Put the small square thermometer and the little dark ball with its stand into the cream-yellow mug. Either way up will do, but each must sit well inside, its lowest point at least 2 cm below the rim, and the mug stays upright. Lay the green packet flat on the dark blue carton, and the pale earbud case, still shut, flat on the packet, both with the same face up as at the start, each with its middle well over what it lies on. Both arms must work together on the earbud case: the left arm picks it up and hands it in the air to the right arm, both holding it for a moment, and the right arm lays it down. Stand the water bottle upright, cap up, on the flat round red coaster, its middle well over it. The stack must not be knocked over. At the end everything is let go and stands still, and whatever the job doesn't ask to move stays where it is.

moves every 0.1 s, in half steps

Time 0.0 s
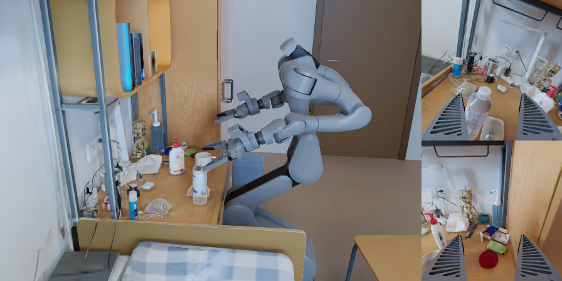C520 R504657761407533513515504599119e662616719 L489663633409540512497466594119e651614626

R492512497497496492500 L488482500498502498500
R483522496492490487500 L473462498
R469526494490488483500 L448468501498508498491e435594455
R463530495489488481500 L432488502495510497491e396624438
R451534497489490479495 L406498505491514495486
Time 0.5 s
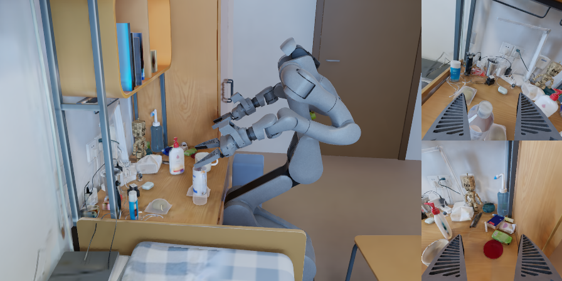C520 R500667760413549502508510599118e649634726 L480661632412545514500469595107e637631618

R443538498489494479495e346624571 L391504504491516495490
R450526501492500485500 L395502503492516497489e328596442
R459516510499506490500 L408502503492512497494e358552440
R468516505499506494500 L399514500489514495485
R472520502497506494500 L383522503489518492489
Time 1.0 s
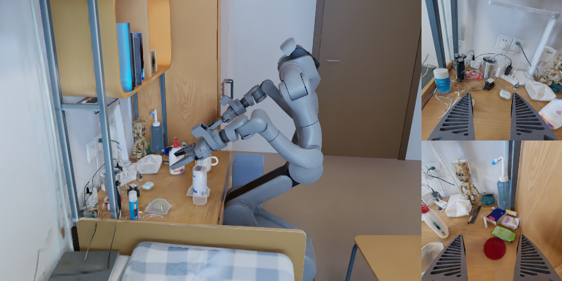C520 R491675761419558501512514598114e625651735 L456666634418552523511475596082e597649604

R467530507499514490500 L373528516484524488484e325468380
R460538516500520488500e437522556 L367534517478524489489
R440556529506542485500e415524488 L374534534478526487485
R421568540510560486500e398516420 L380530550478528487491
R422562533513566492500e407504390 L397528569478530485489
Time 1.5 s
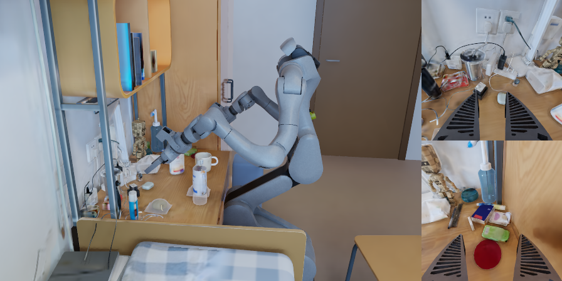C520 R480688767429565527541507591114e612654733 L430681648435568533534487593056e554637587

R433542524512560498500e424490394 L408524580478528487494e332400500
R457520510506536501500 L426518591480528487494e346402524
R475510506502520502500 L435512596480526489500
R489502506502510500500 L451502596485522492500
R494498501e489488465 L467496594489520492500
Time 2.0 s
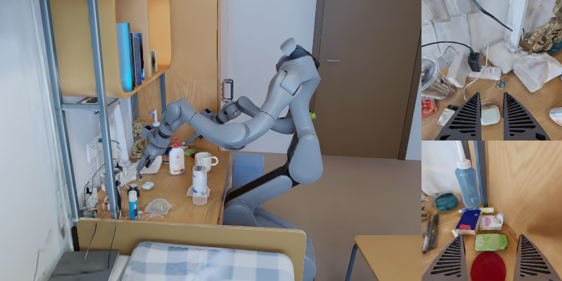C520 R472692771439563548563502578114e602653719 L420692673454582534555497583048e521617595

R496498501e495488464 L480496570491514493500e432438548
R499502492 L483490549494508499500e454448531
L481484521
L486486504
L494494501
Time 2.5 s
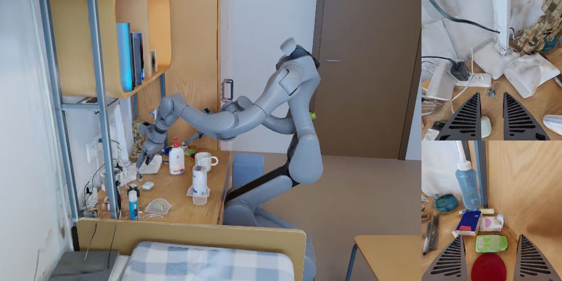C520 R472692770438563548563503578114e601652715 L418692681457584533560499580048e512609602

L496498501
hold
hold
hold
hold
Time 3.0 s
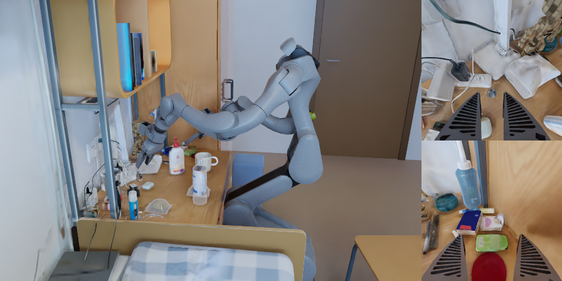C520 R472692770439563547563503578114e601652716 L417691681457584533559499580048e512609602

hold
R491528507 L493530509
R484556514 L486560516
R481568521500500500500 L482568519
R481566521 L481560519
R484546518e497502507 L484542514e487492522
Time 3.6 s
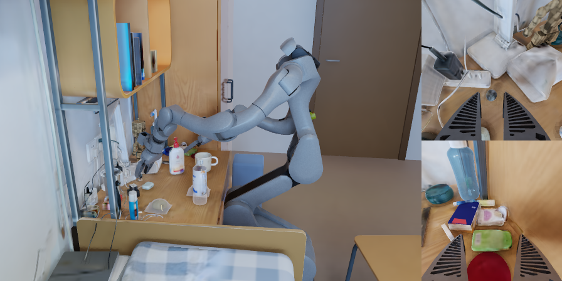C520 R469707773439564547562502578114e602653719 L415706684458585533560499580048e510610607

R486526512e496500501 L488524512e488490516
R488512504 L486504504502500502468
R491502505 L494500503500500500468
R493496505500500502460 L498500500500500500487
R493496505500500502460 L498500500498500500494
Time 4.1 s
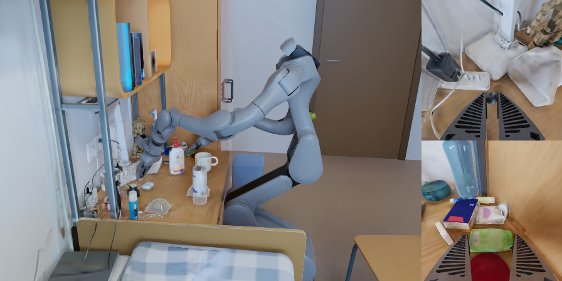C520 R468710774439564547562502578089e601653720 L413708685458584534559498580023e509609608

R494496503500500502474 L500500498498500500494
R494496503500500502485 L500500498498500500494
R494496503500500502485
R494496503500500502485
R496470501
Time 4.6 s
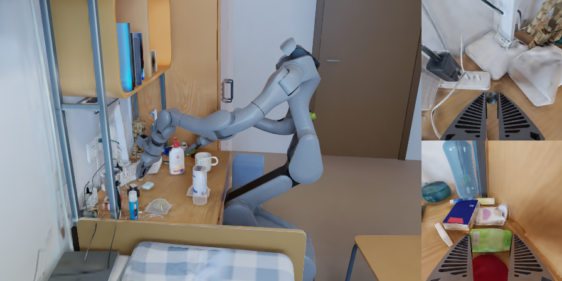C520 R467709774438563547562503579085e600653720 L413708685458584533559498580023e509609609

R498442500
R492420499
R483410496498498500490 L500500500500500500504
R439434486498492502490 L500500500500500500490
R400460478500488502490 L500500500500500500504e495488495
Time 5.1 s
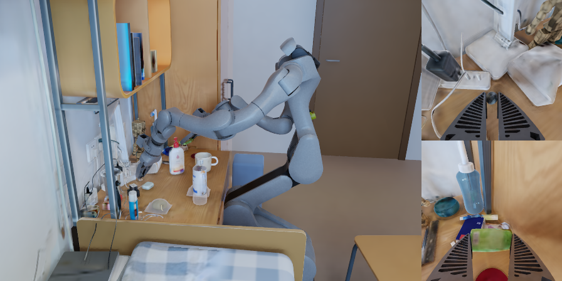C520 R460693773437563545559503580084e590652718 L413708685458585533559499580023e509609609

R396482477500490500490e409488503 Le495486495
R406490479500492502490e423486501 L498498498
R435496485
R456494490
R475494494
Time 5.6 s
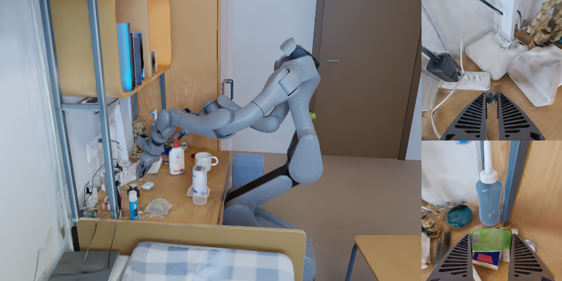C520 R444692769435563542556503583084e576650719 L413708685458584533559499580023e508607608

R489494495
R496496499
R496496499
R496496499
R498496498
R498498498
R497498496
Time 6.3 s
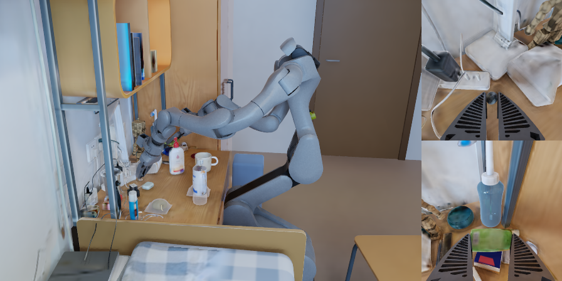C520 R443692769434563542556503583084e575650719 L413708685458584533559499580023e508607608

hold
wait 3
R498530500 L502468498
R496560503 L504438497
R501560504 L527418492495508497500
R505544503 L552418484491514495500
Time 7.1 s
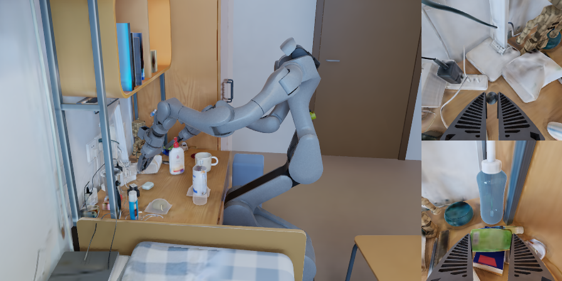C520 R441699769434562542556503583084e577651720 L417696685460586533562498579023e508603605

R504524501500498498524 L578426479489520494500
R506514501500498498524 L600442476484524490500e500440458
R506508501500500498518 L616456491482524488500e489414469
R506508499 L605450501483524492500
R519482491498498498500 L600456524485524496500
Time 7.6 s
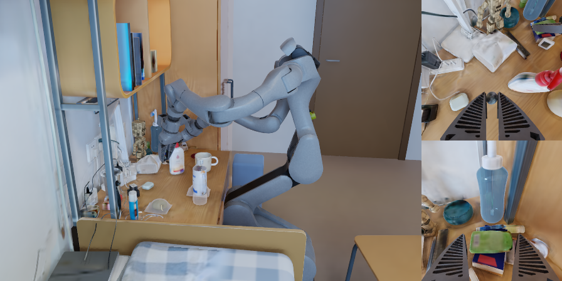C520 R441700769434562541555503584106e579652722 L447685685477593529577500564023e506589599

R532454485500496498500 L605468541485522494500
R551450474500478502478 L605480558487522494500e474450544
R563460463501458504478 L603482570487522496500
R578480467503446506464e618534629 L599486581490520497500
R583494474505440505476e631516667 L597490587492520497500
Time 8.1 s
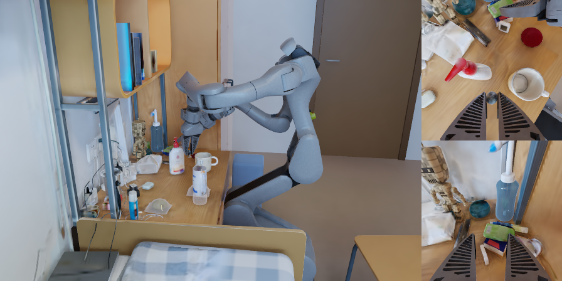C520 R454689759421559517526506596061e594656736 L476683699488597520587500550023e501578611

R579504485507444505469 L590494580493518495500e481448581
R568506484507448503481 L579496571493516497500e488444583
R551508487504462501483 L549488558498512500500
R537508491504476501494 L534492542498508500500
R520506495502488500500 L519500519e500476526
